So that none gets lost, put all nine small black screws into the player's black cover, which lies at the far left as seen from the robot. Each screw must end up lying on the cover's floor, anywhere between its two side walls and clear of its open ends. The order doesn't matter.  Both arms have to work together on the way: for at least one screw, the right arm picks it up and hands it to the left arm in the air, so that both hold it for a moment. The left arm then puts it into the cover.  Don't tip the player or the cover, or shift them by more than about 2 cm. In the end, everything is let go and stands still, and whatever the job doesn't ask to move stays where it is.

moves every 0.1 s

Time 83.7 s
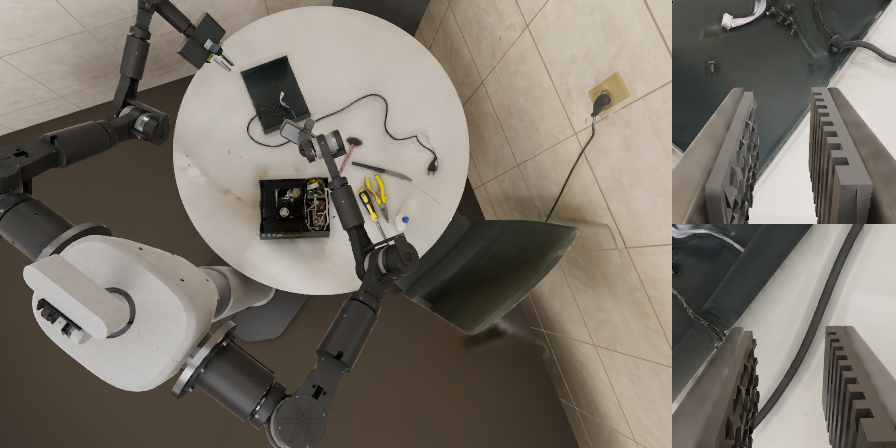C583 R475814360487586549583537458018e528746250 L418803412560571463447500415015e353774359

R529508446486515504500e536478485
R530508443485516503500e534477484
R530509440484516502500e532477484
R530509439485516501500e530478483
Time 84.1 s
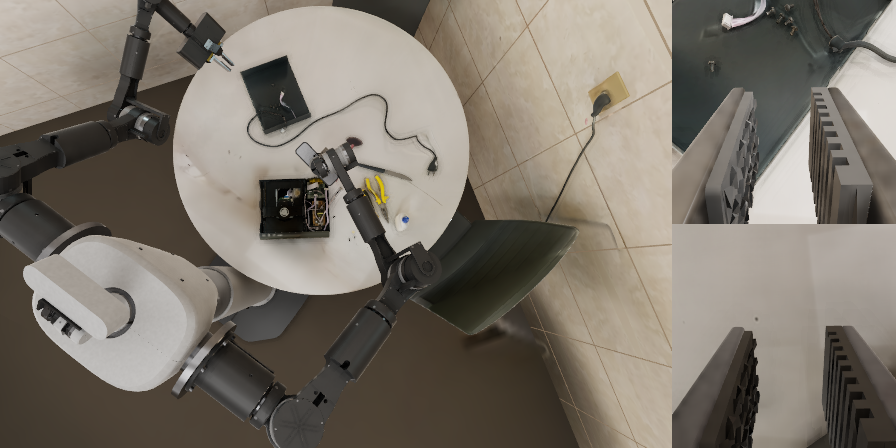C583 R486818335491595530567528431018e542737244 L418803412560571463447500415015e353774359

R530509439485516500500e528479482
R529507441486515499500e524480483
R527505445488514498500e521481483
R524503450489512498500e518483485
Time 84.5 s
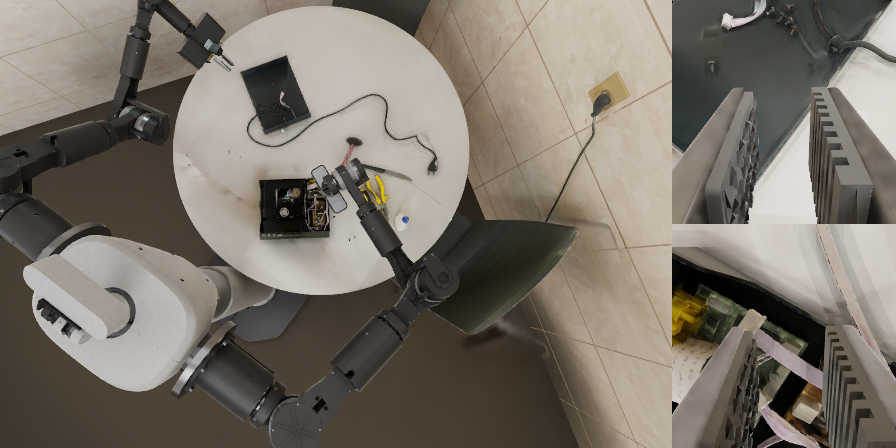C583 R495820312496599513551513415018e551730237 L418803412560571463447500415015e353774359

R520501456490511498500e515486487
R516500464492509498500e511489489
R512500475494506499500e508492492
R507500486497503499500e505495496
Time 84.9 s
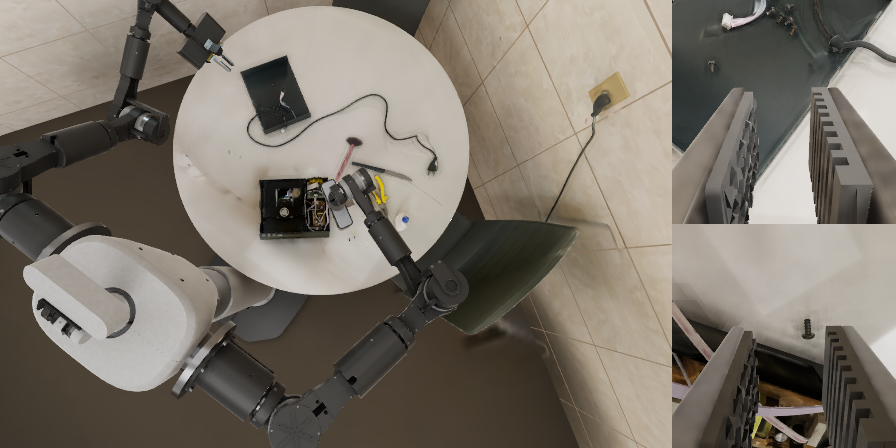C583 R502821296499600501539501408018e556725233 L418803412560571463447500415015e353774359

R503500494e502498498
R501500498
hold
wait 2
R500504498
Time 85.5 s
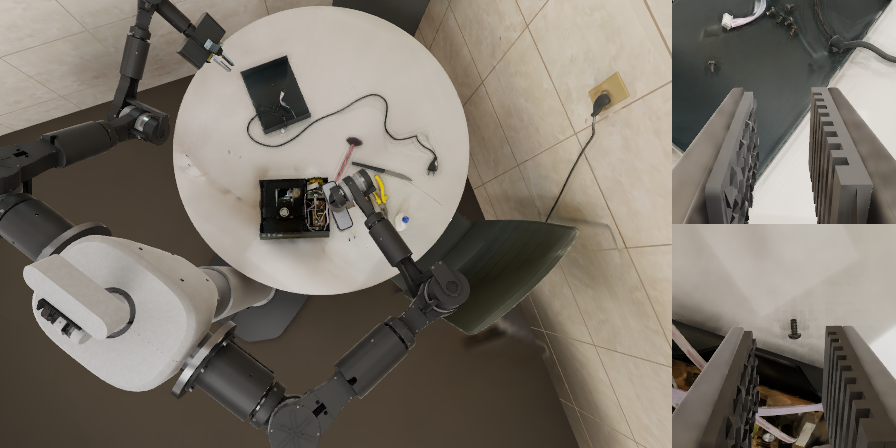C583 R502821295500600500539500408018e556725232 L418803412560571463447500415015e353774359

R499507497
R499511498
R500514499
R500515499
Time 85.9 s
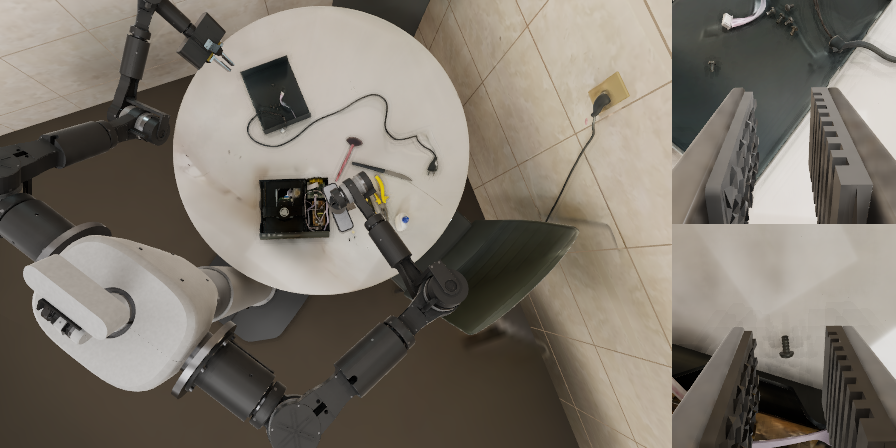C583 R503825295500600500538500407018e556727232 L418803412560571463447500415015e353774359

R499514499
R499514499
R499515499
R499514499
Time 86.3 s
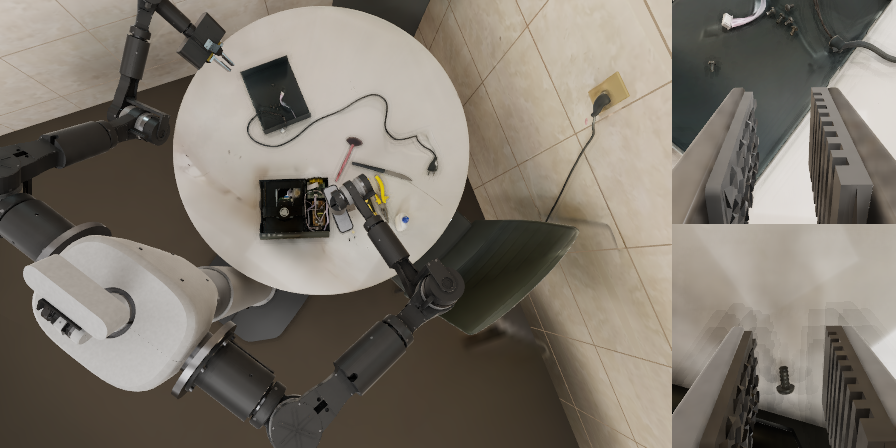C583 R503831295500600500538500407018e555730232 L418803412560571463447500415015e353774359

R499510499
R500507499
R500504500
R499502500
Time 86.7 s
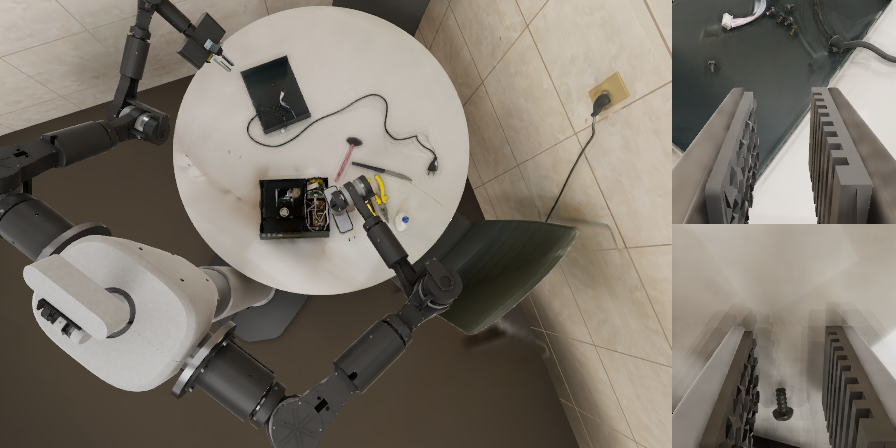C583 R503833295500600500538500407018e554732232 L418803412560571463447500415015e353774359

R496501498
R494501497
R496501499
R498502500
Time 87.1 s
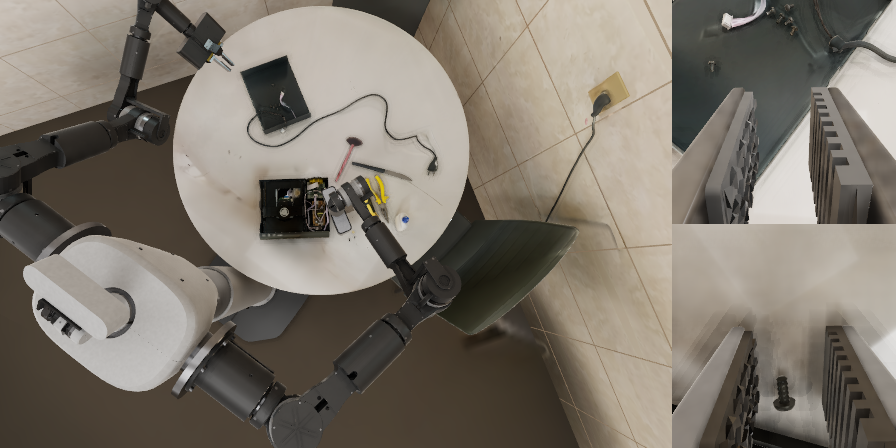C583 R502834294500600500538500408018e554732232 L418803412560571463447500415015e353774359

R500502499
R500501499
R500501500500500500495
R500501500500500500495
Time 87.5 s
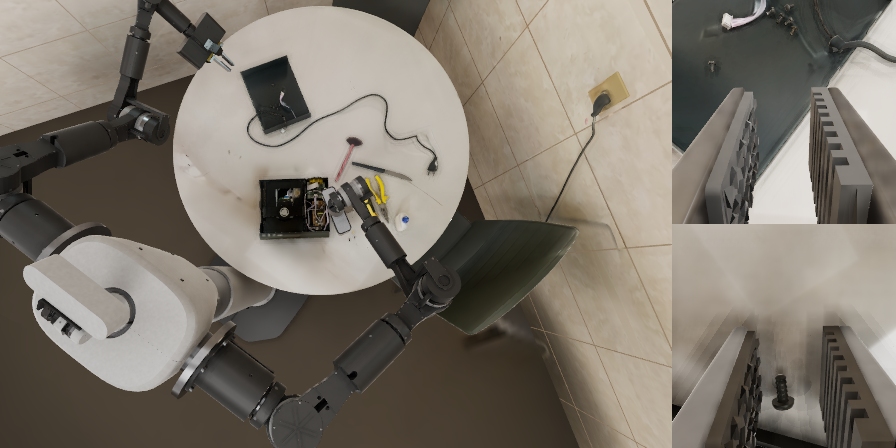C583 R502834294500600500538500408017e554732233 L418803412560571463447500415015e353774359

R499500499500500500492
R500500499500500500492
R500499499500500500494
R500500500500500500495
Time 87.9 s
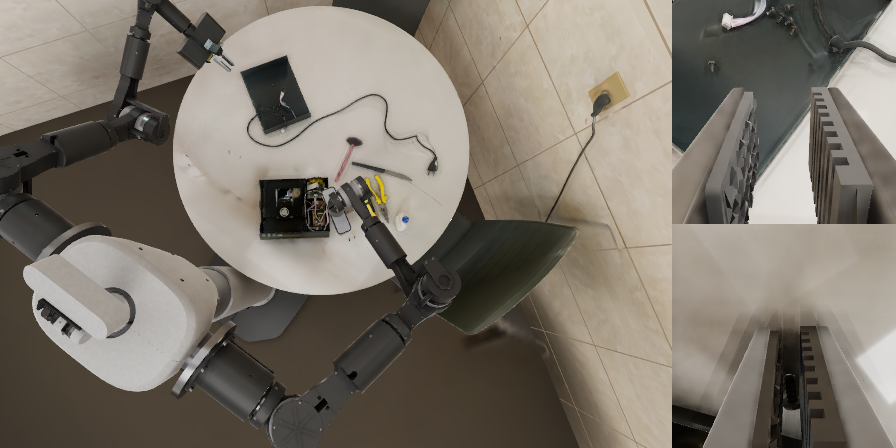C583 R502834294500600500538500407005e554732232 L418803412560571463447500415015e353774359

R499500500500500500495
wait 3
R500499500500500500505
R500497500
R503498501
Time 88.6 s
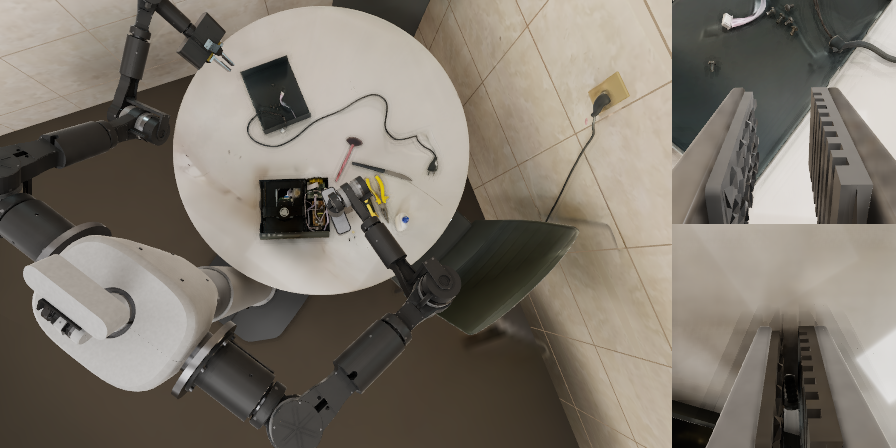C583 R501834294500600500538500408004e554732232 L418803412560571463447500415015e353774359

R506499503
R504493502
R501488500
R501486501
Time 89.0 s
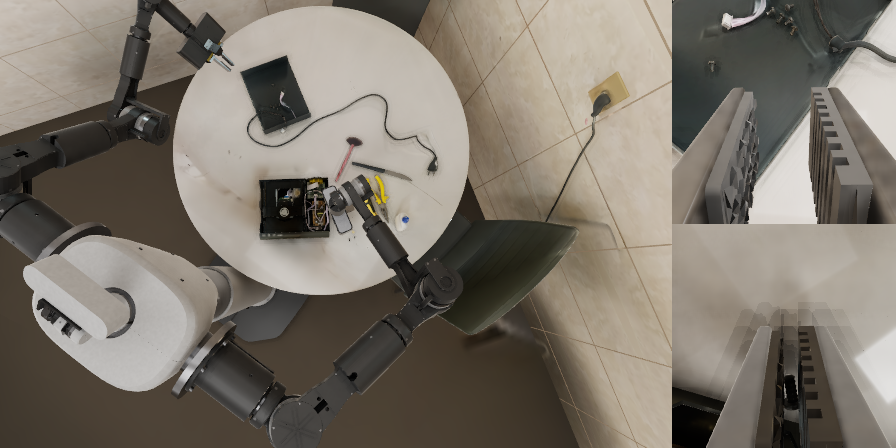C583 R502831294500600500538500408004e555731232 L418803412560571463447500415015e353774359

R500485501
R500485501
R501490501
R501491501
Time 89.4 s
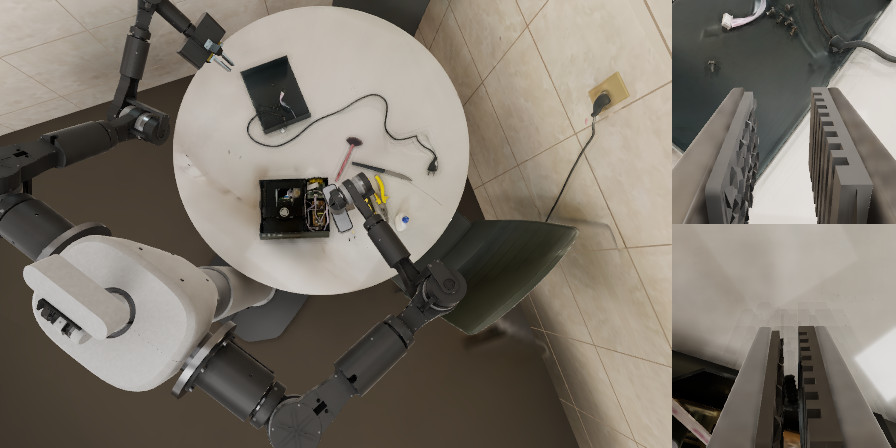C583 R502826295500600500538500408004e556728232 L418803412560571463447500415015e353774359

R500487500
R500485500
R501485501
R501486501
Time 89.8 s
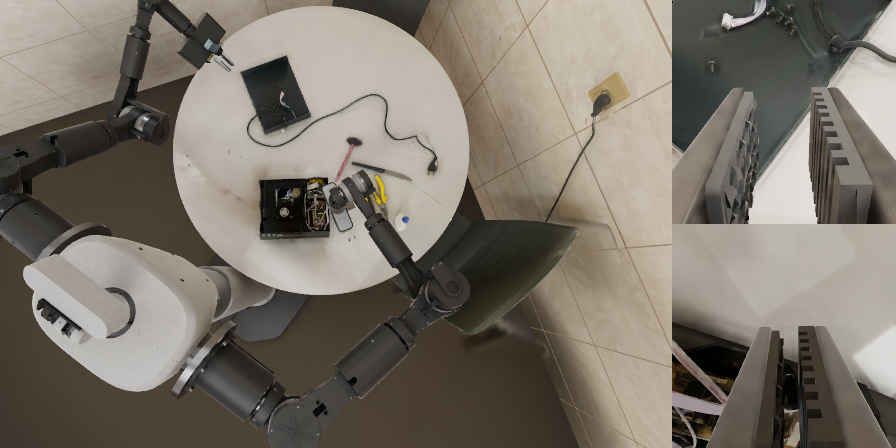C583 R502821294500600500538500408004e556725232 L418803412560571463447500415015e353774359

R500491501
R500496501
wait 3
R499500502e499501501
R496500509502498501500e497503503
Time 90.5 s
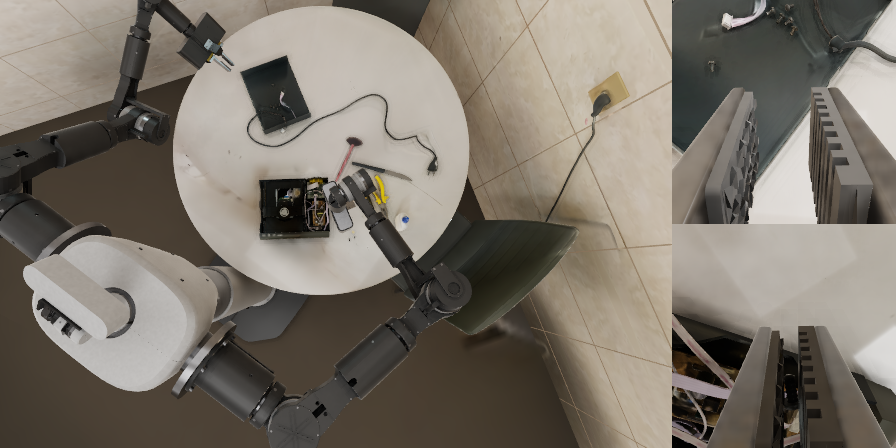C583 R502818295500600501539501408004e556724232 L418803412560571463447500415015e353774359

R492499520505494501500e495506505
R489499529506492501500e492509508
R484499537508491502500e488511511
R481497544510489502500e486513512
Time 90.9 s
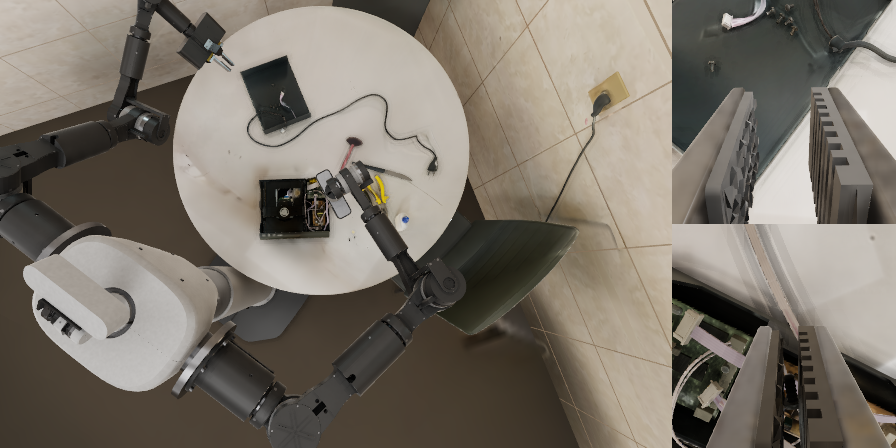C583 R498817309498599512550511414004e553727236 L418803412560571463447500415015e353774359

R479495549511487502500e483516514
R476494554513486501500e480518515
R474493557514486501500e477520516
R473491558514485500500e474520517
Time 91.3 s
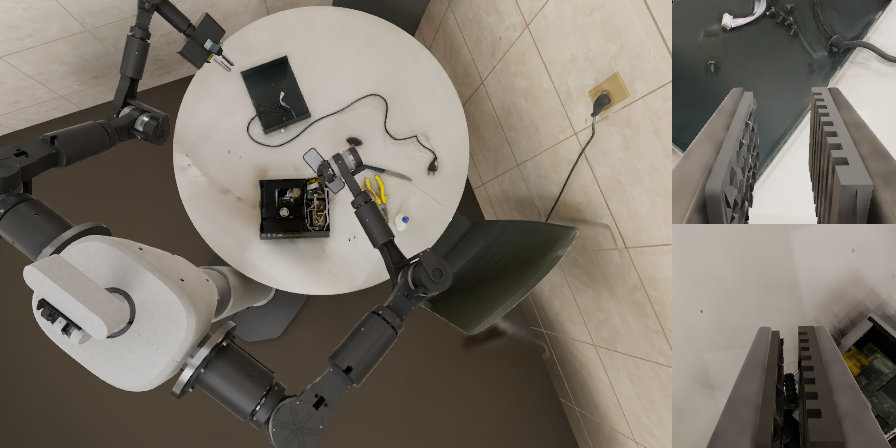C583 R489814334493595531568528432004e544735242 L418803412560571463447500415015e353774359

R473491558514485499500e472521517
R473491557514485498500e469522517
R474491554514485497500e467522516
R474492551513486496500e466522515
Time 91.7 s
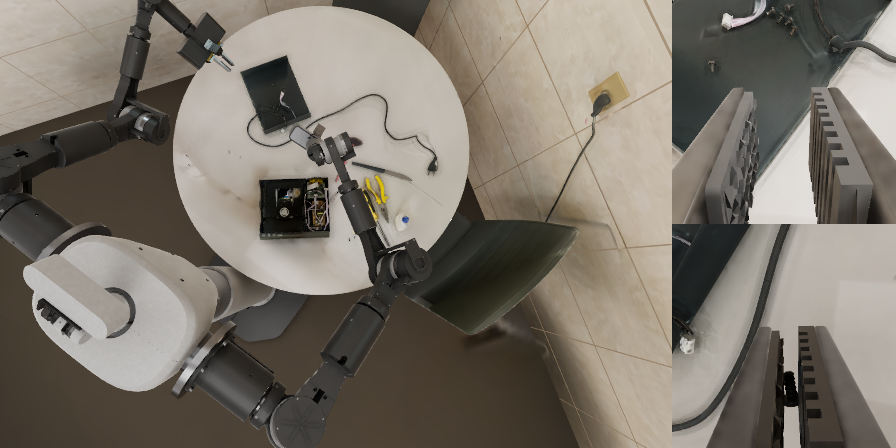C583 R480809359488586549583535457004e532743249 L418803412560571463447500415015e353774359

R476494548513487495500e464521514
R477497544512488494500e464520512
R479501538510488493500e463518511
R478504533509488493500e463517509
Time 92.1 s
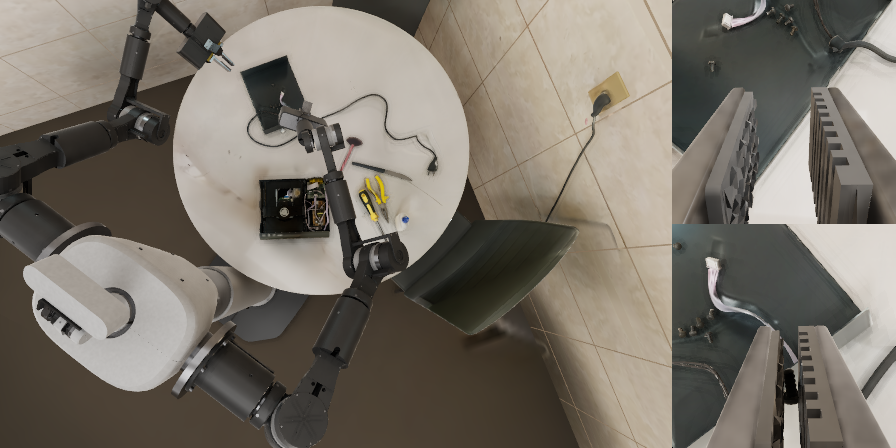C583 R473808378487577562594530482004e517751254 L418803412560571463447500415015e353774359

R480508528508489493500e464516507
R480511523507490492500e464514506
R480515517505491492500e465512505
R478517513504491492500e467510504
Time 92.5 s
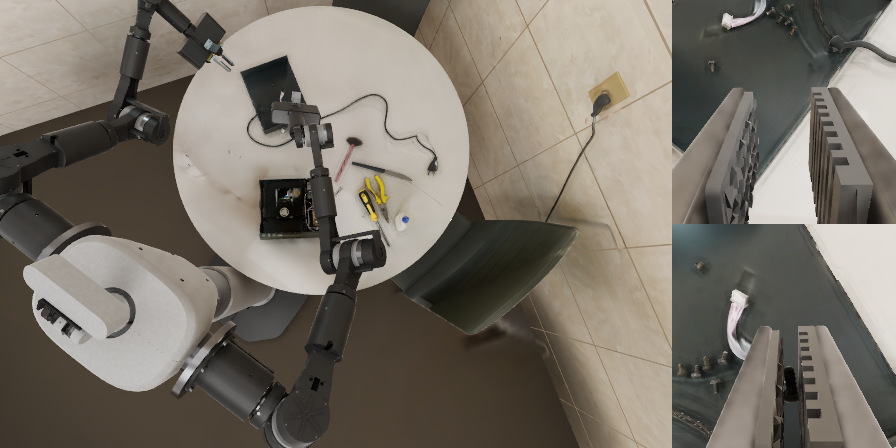C583 R467813388488572568599517499004e502757256 L418803412560571463447500415015e353774359

R479518509503491492500e469509503
R479518506502491493500e471508502
R479518503502492494500e475506501
R480517501501493495500e478505501
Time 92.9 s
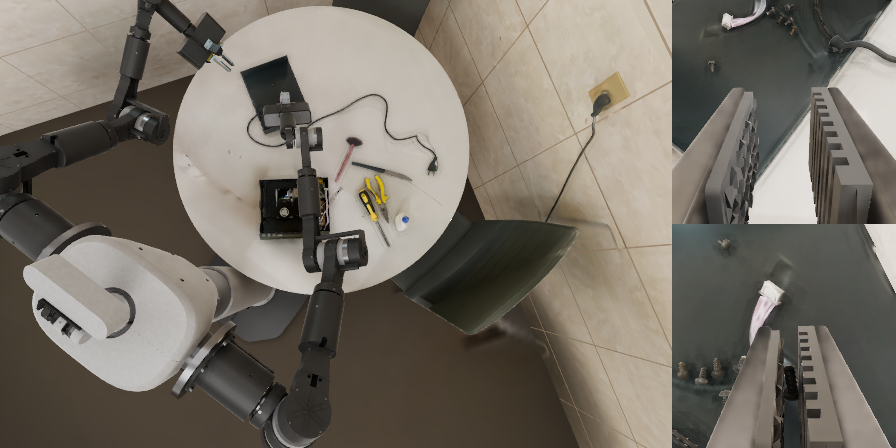C583 R460820391487571569599505513004e491759257 L418803412560571463447500415015e353774359

R483515499500494496500e481503501
R484512499500496497500e485502500
R488509499500496497500e489502500
R492505499e494501500
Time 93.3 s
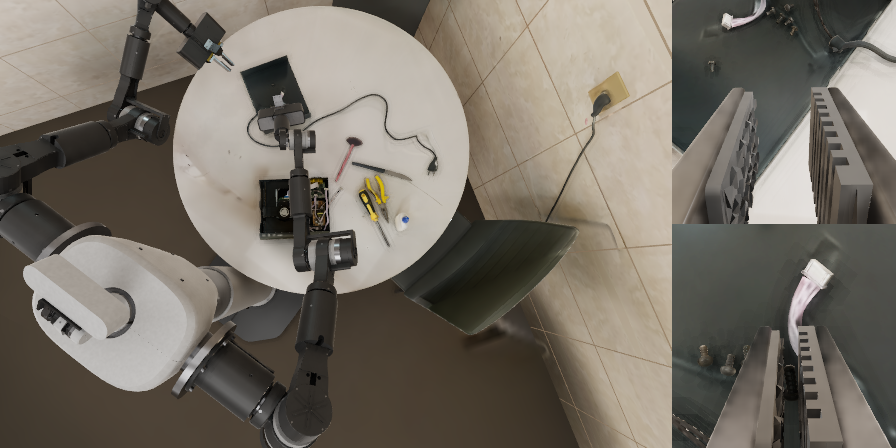C583 R455824391487572569598500519004e485760258 L418803412560571463447500415015e353774359

R496502499e499501499
hold
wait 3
R500503500500500500490
R499506501
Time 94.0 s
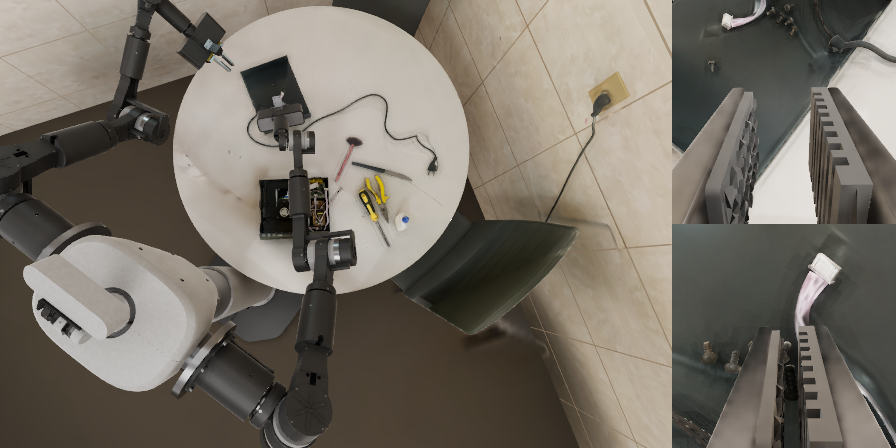C583 R454826391487572569598500519004e485760258 L418803412560571463447500415015e353774359

R499507500
R498506500
R499506500
R499504500
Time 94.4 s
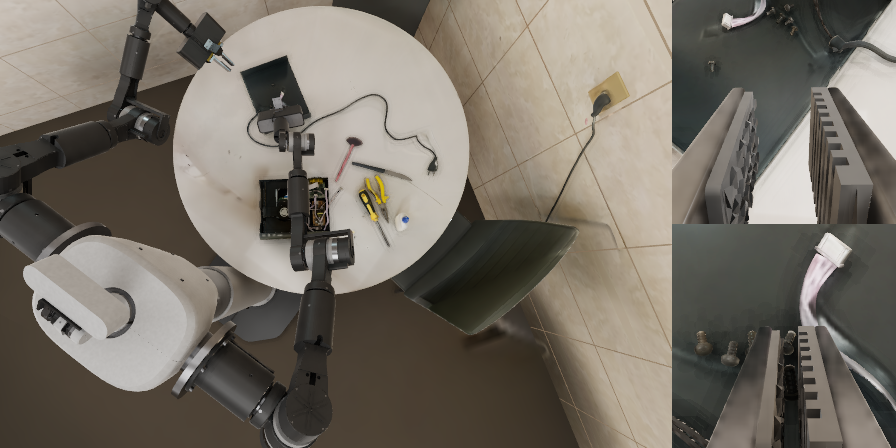C583 R454828391487572568598500519004e483760258 L418803412560571463447500415015e353774359

R500503500
R500503500
R500502500500500500514
R500501500500500500511
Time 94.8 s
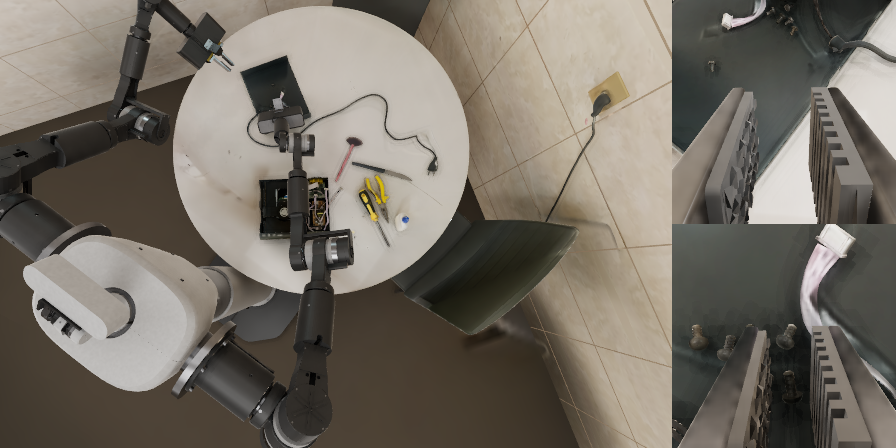C583 R454830391487572568598500519014e483759259 L418803412560571463447500415015e353774359

hold
hold
hold
hold
R499493500
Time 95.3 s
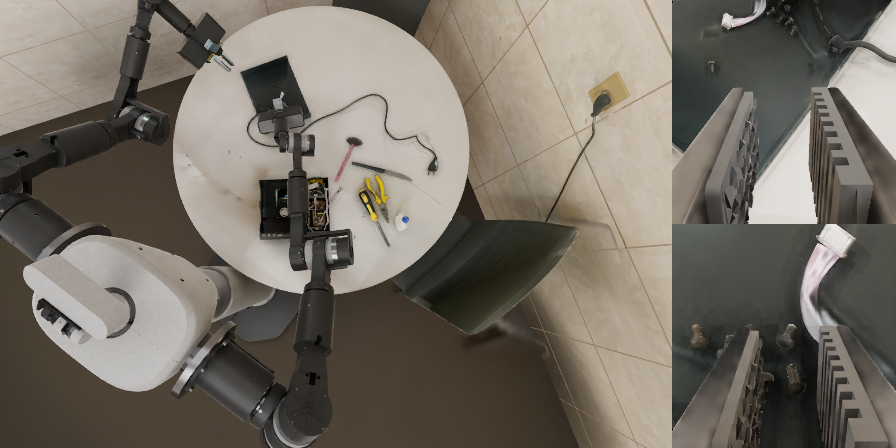C583 R453829391487572568598500519015e483759258 L418803412560571463447500415015e353774359

R499488500
R501486500
R501491500
R501498500e505498501
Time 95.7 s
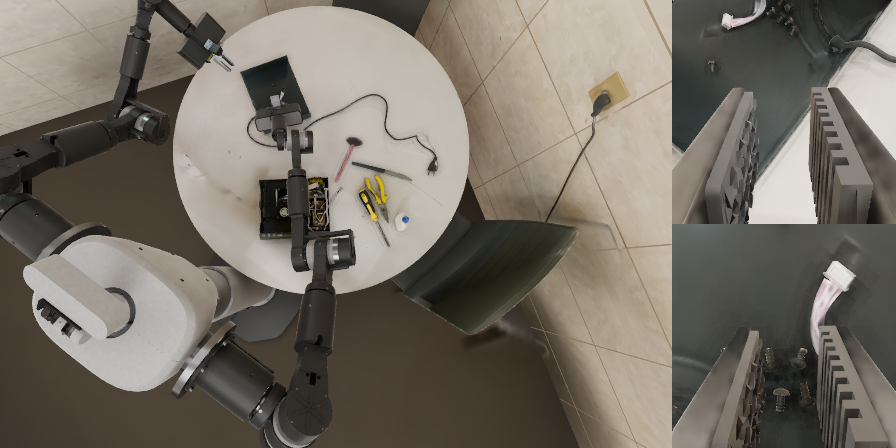C583 R452825391486571569598500520015e484760258 L418803412560571463447500415015e353774359

Re504497501
hold
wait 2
R502500500e502500500
R505498501501498498500e504500500
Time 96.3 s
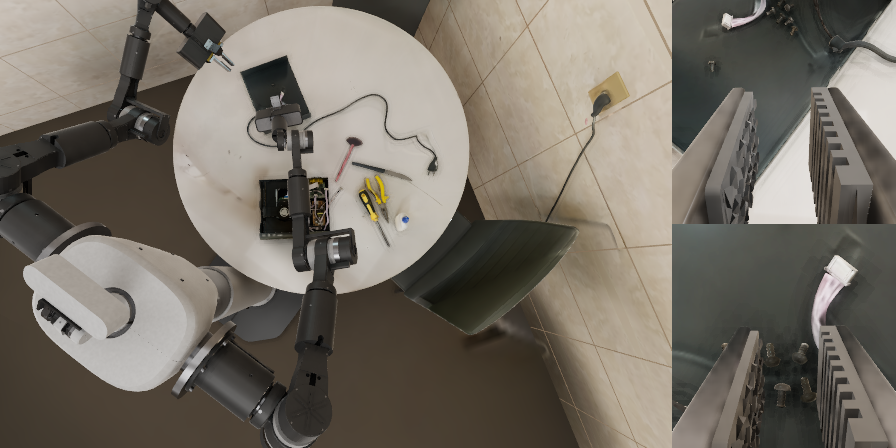C583 R452825390486572568598500520015e485759258 L418803412560571463447500415015e353774359

R509494501502495495500e508500499
R514492501502493492500e512500499
R518490501502492490500e516499499
R521488500503490488500e520499498
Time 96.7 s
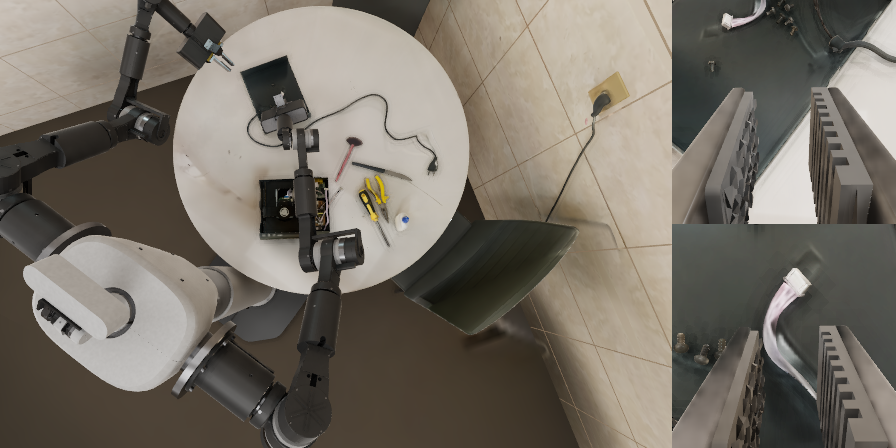C583 R458821391487571569594487531015e491759258 L418803412560571463447500415015e353774359

R524486498503487486500e525499496
R526485496503486485500e527498496
R526485494503485483500e530496495
R526486490502482481500e532495494
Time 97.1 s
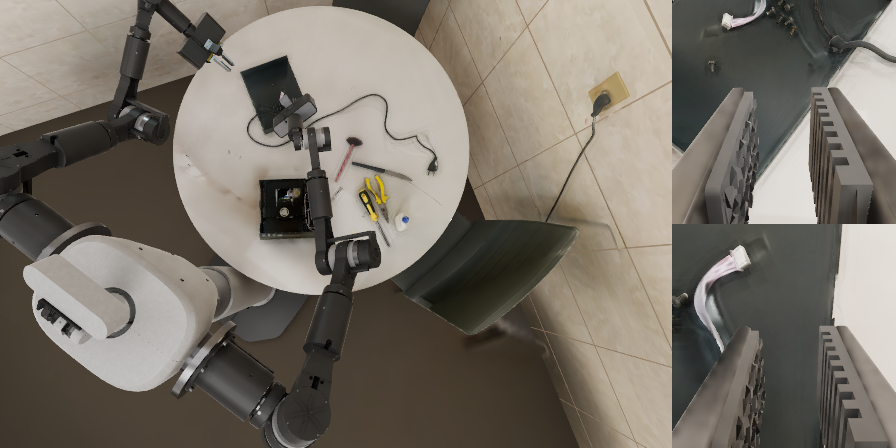C583 R468815388488571569578464551015e502758255 L418803412560571463447500415015e353774359

R526486487502480480500e534494493
R527488483501480479500e536492491
R526491478500478478500e537491490
R525494474499476478500e538489488
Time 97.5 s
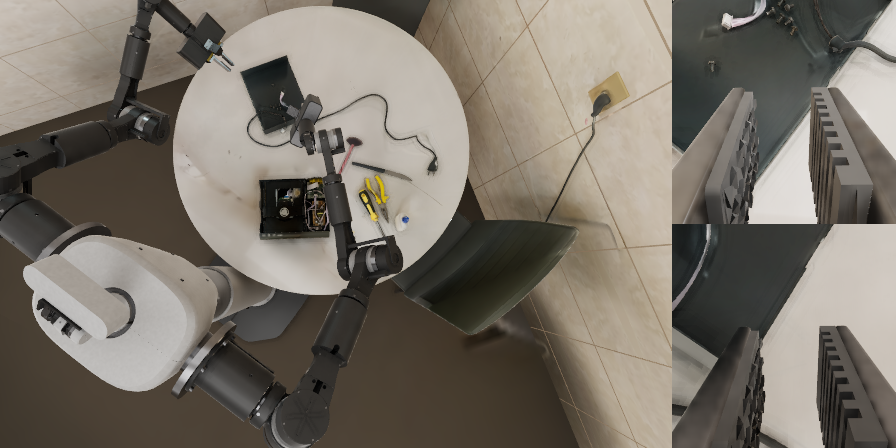C583 R477811380488574566541443572015e517755252 L418803412560571463447500415015e353774359

R525498468498476478500e539488486
R525500464497475478500e539486484
R524503458496474478500e539485483
R525506454495474479500e538483481
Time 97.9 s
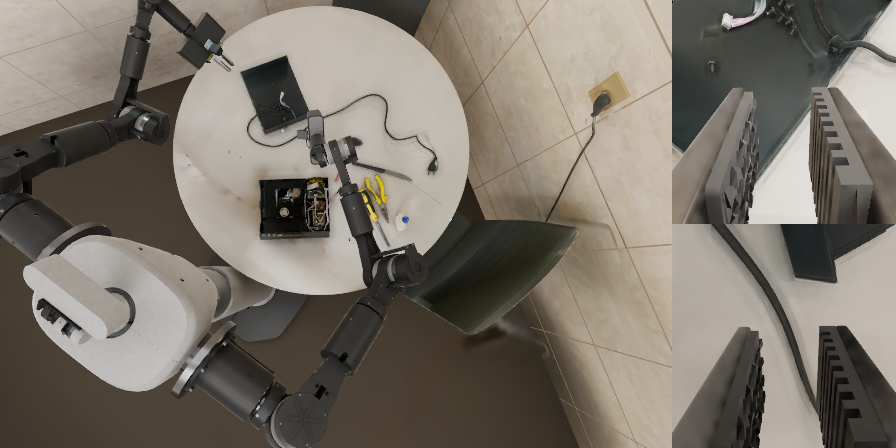C583 R485811363489582557490442581015e533749245 L418803412560571463447500415015e353774359

R525509449494473480500e537482480
R526511445493473481500e535482478
R526512442491473482500e533481478
R526512439490474484500e531480477
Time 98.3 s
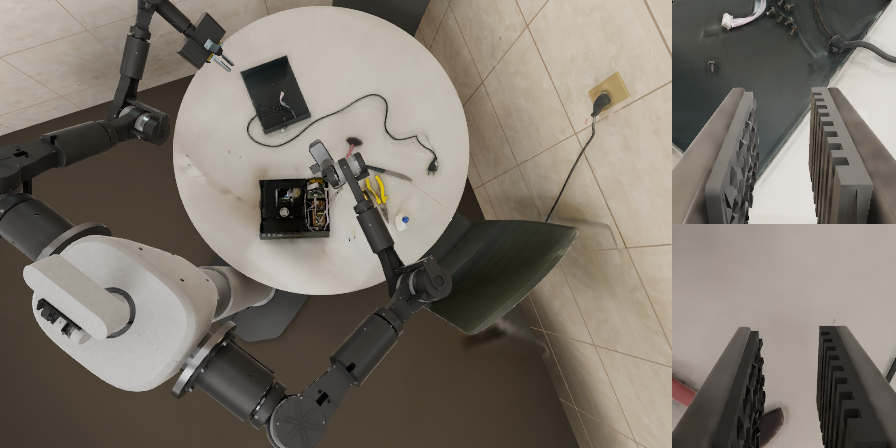C583 R494816338492590542442461572015e547742236 L418803412560571463447500415015e353774359

R525512437490475486500e529480476
R525511435489475488500e527481476
R524510436489476490500e525482476
R522509437489478491500e522482477
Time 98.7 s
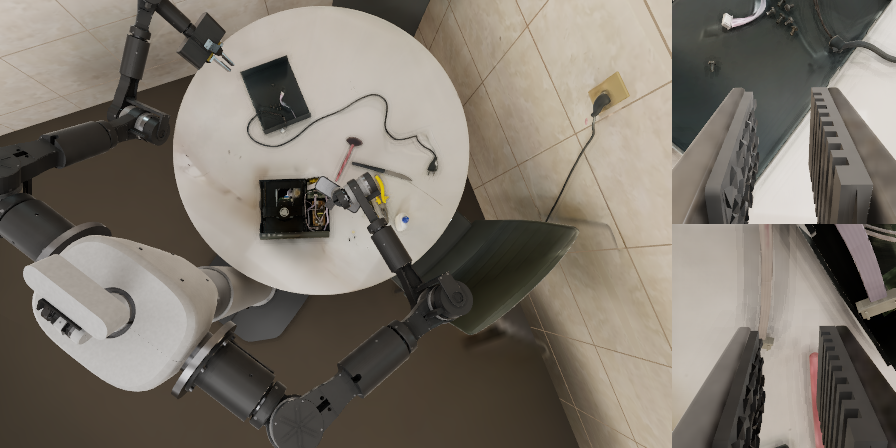C583 R503821311495597524414484548015e558734226 L418803412560571463447500415015e353774359

R520507439489480492500e519483478
R518505443490482495500e517485479
R516503448491484496500e515486480
R514502453491486497500e512488483
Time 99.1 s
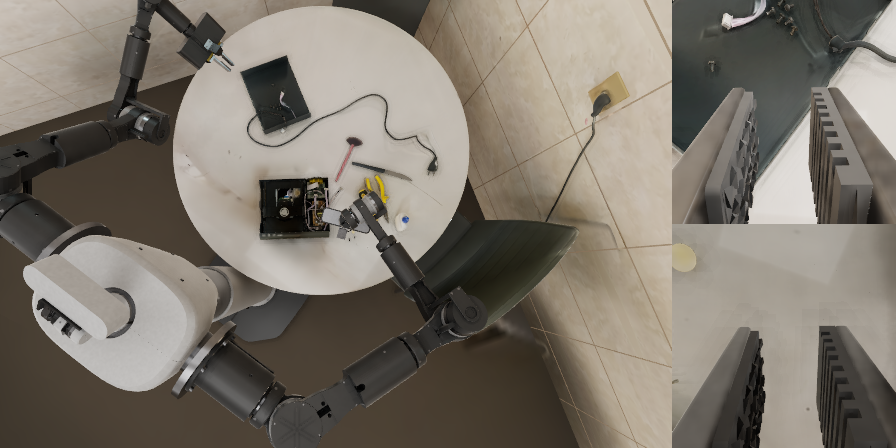C583 R509823287498600508403496523015e565728218 L418803412560571463447500415015e353774359

R510501461492488498500e509490486
R509501469494491498500e507492488
R506500477496494499500e506494491
R503500487498497500500e504497494
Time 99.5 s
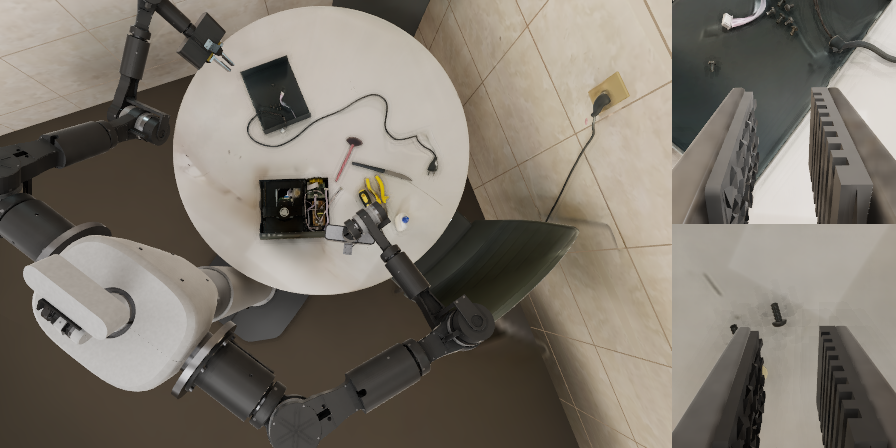C583 R512824275499600500401499511015e567726214 L418803412560571463447500415015e353774359

R502500495e501499497
hold
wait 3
R500503500
R500506500
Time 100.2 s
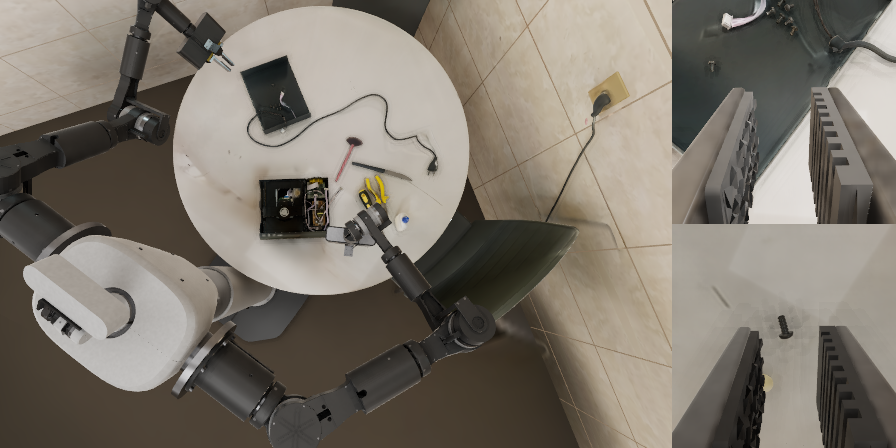C583 R512824274499600500401499511015e568725213 L418803412560571463447500415015e353774359

R499507499
R499506499
R500505500
R500505500
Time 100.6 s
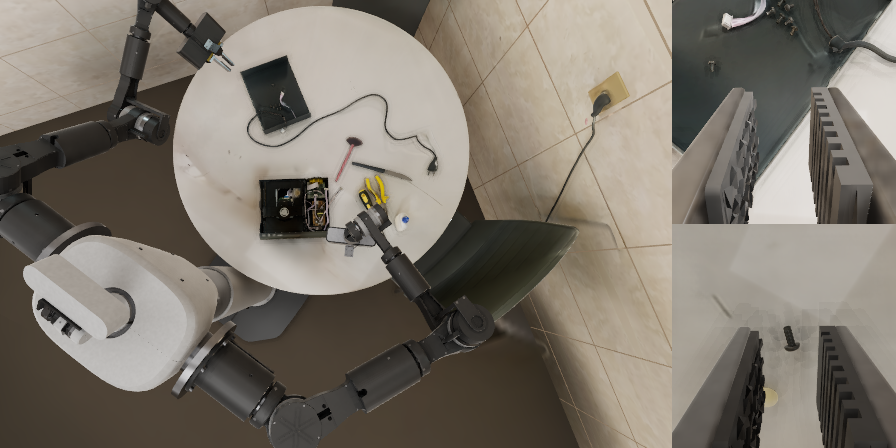C583 R512826274500600500401500511015e568727213 L418803412560571463447500415015e353774359

R500505499
R500504499
R500503500
R500503500
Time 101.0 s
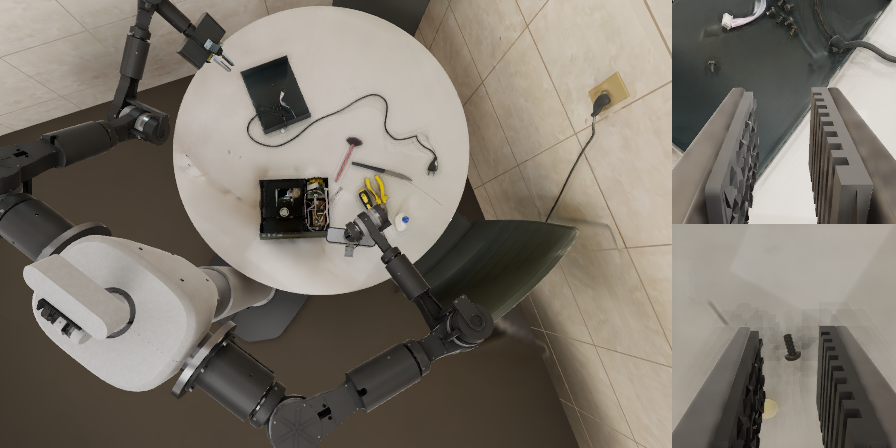C583 R512828274499600500401500511015e567728213 L418803412560571463447500415015e353774359

R500503500
R500503500
R500503500
R499503500
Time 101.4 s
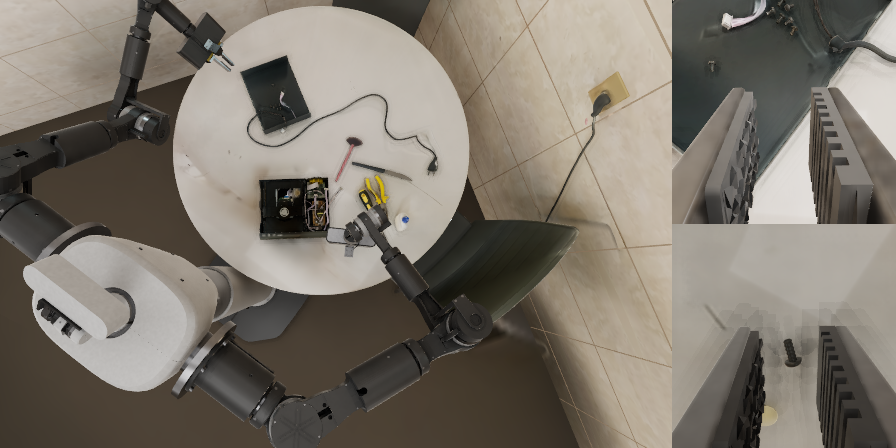C583 R512829274500600500401500511015e567728213 L418803412560571463447500415015e353774359

R499502500
R500502500
R500502500
R500503500
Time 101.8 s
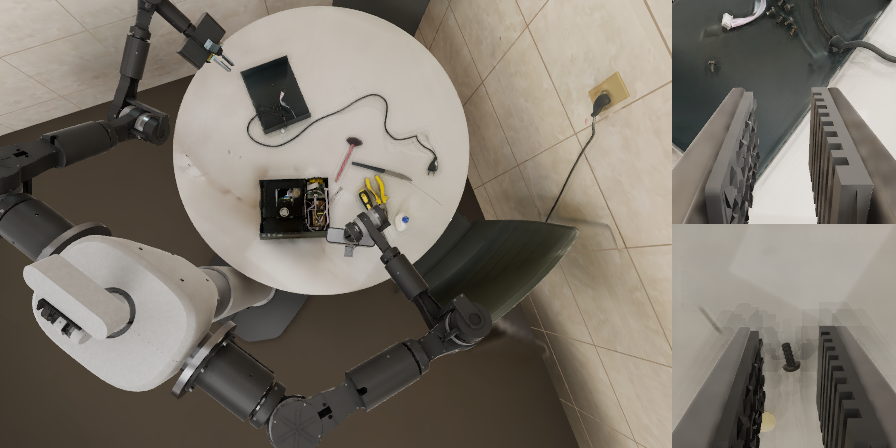C583 R512830274499600500401500511015e567729213 L418803412560571463447500415015e353774359

R500503500
R500502500
R500502500
hold
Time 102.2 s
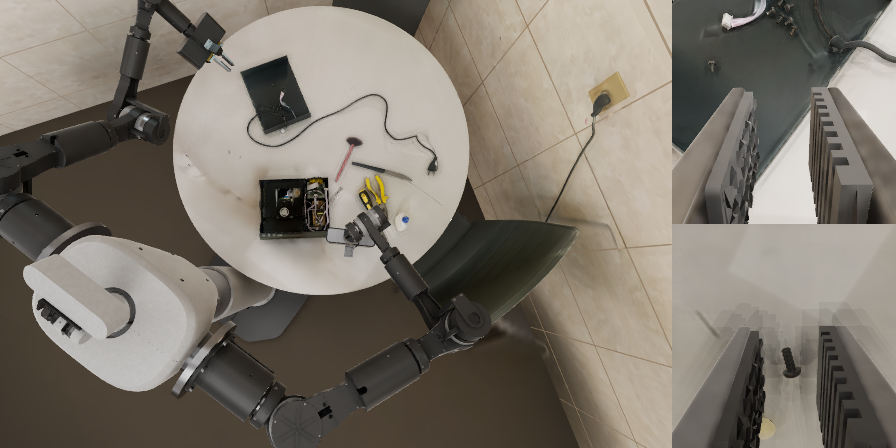C583 R512831274499600500401500511015e567729213 L418803412560571463447500415015e353774359

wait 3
R500501500
R499501501
R499502501
R499503501
R500505500
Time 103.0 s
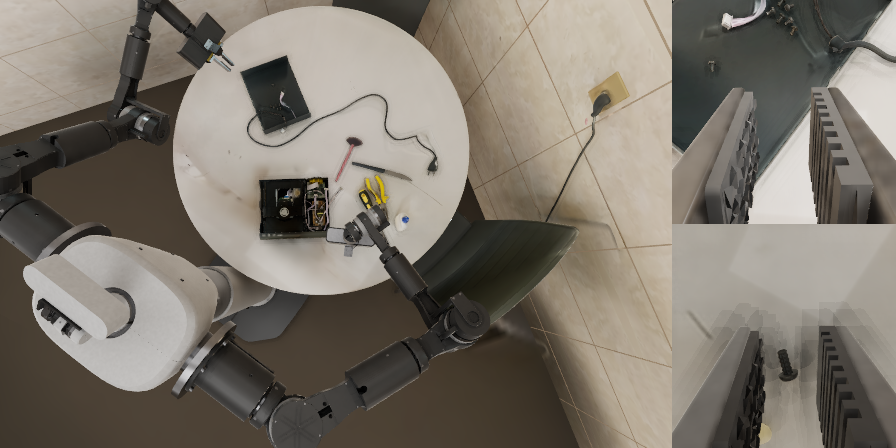C583 R512832274499600500401500511015e567730214 L418803412560571463447500415015e353774359

R500506500
R500506499
R499505499
R499503500
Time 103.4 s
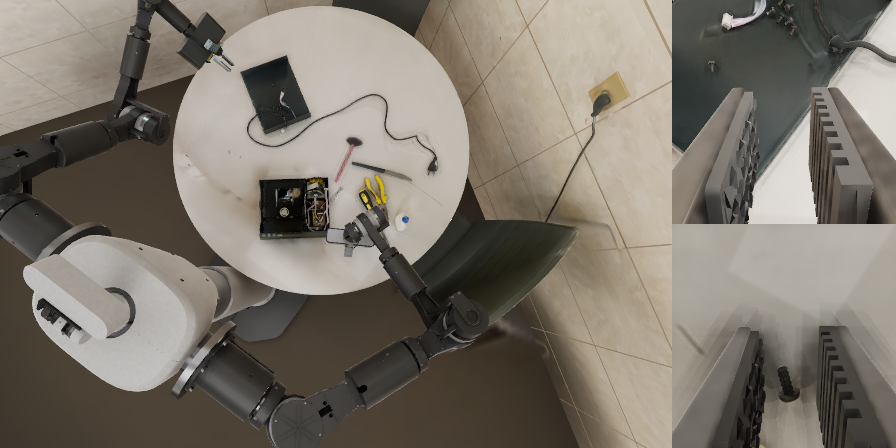C583 R512834274500600500401500511015e566731214 L418803412560571463447500415015e353774359

hold
R500501500500500500495
R500500500500500500495
R500500500500500500494
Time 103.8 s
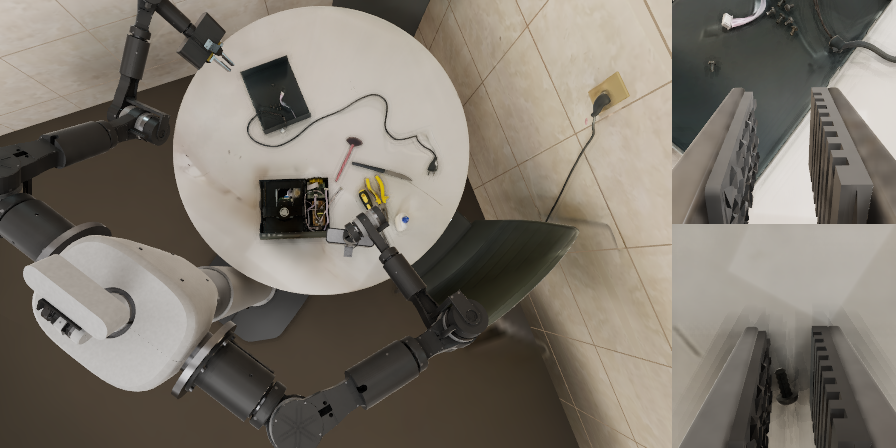C583 R512834274499600500401500511009e566731214 L418803412560571463447500415015e353774359

R500500500500500500495
R500500500500500500495
R500500500500500500495
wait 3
R500494500500500500505
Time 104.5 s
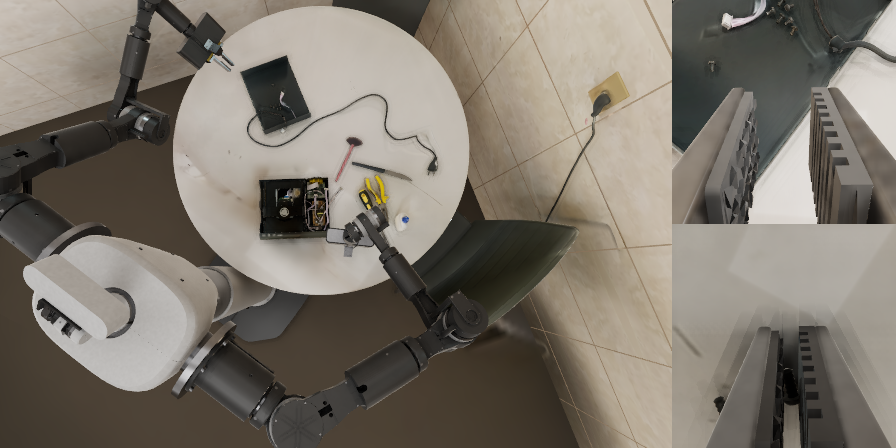C583 R512834274499600499401499511005e566731214 L418803412560571463447500415015e353774359

R500488500
R501486501
R501486501
R501486501
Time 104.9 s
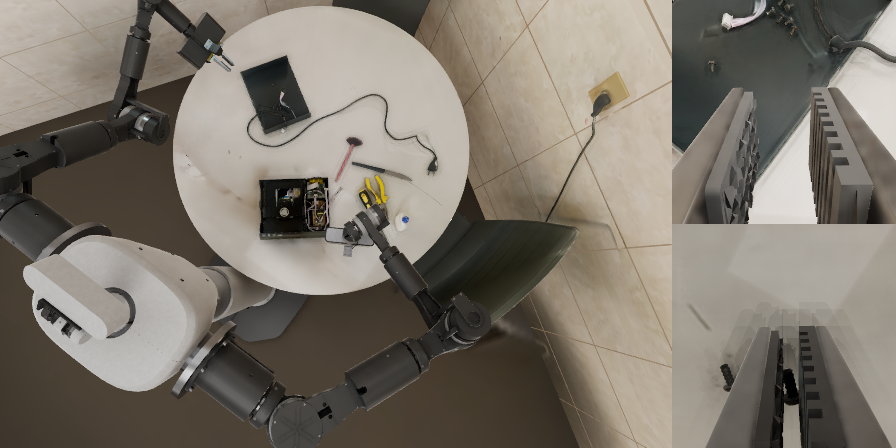C583 R511829274499600499401499510005e567728214 L418803412560571463447500415015e353774359

R500485501
R500487501
R501494501
hold
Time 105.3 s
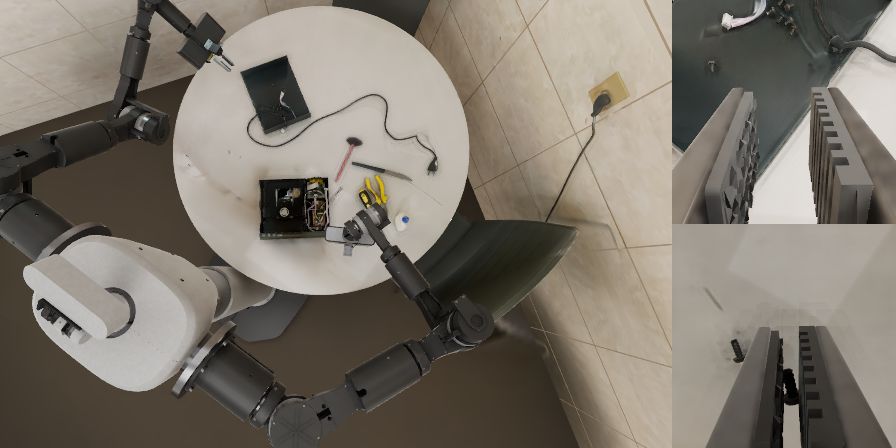C583 R511825274499600499401499510005e567726214 L418803412560571463447500415015e353774359

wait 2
R500500502e500500501
R498499509502503500500e498502503
R496499519504506501500e496504506
R493500528505508501500e494507510
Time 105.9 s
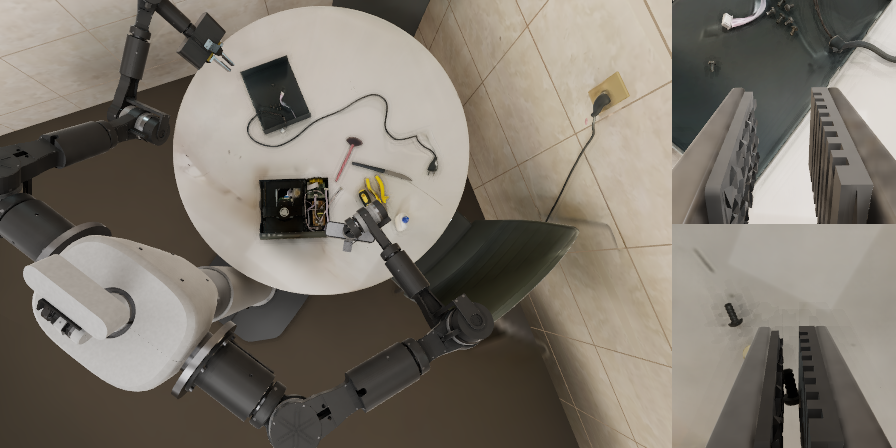C583 R511824280499600503401499517005e566727215 L418803412560571463447500415015e353774359

R491499536507511501500e491509514
R488497544508514503500e489511515
R486496550509516504500e487513517
R483495555511517505500e485514519
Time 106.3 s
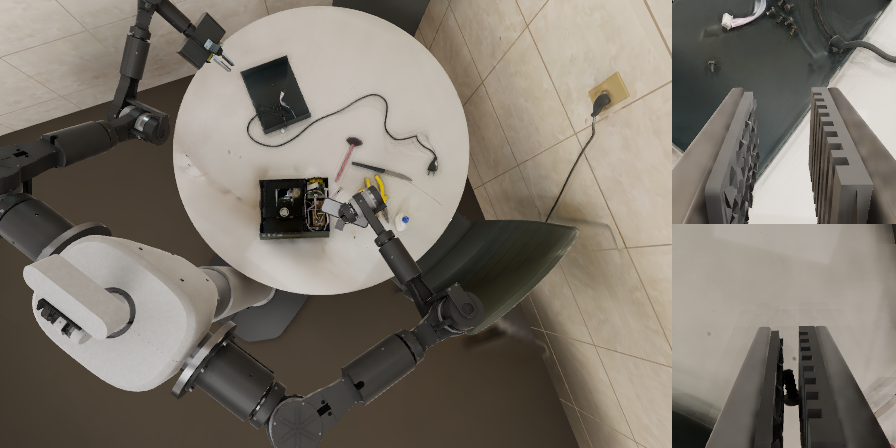C583 R507823300498598517408491538005e562732222 L418803412560571463447500415015e353774359

R481493559511519507500e482515521
R480491562511522509500e479517522
R479489564511523510500e477518523
R478488565511524512500e474519524
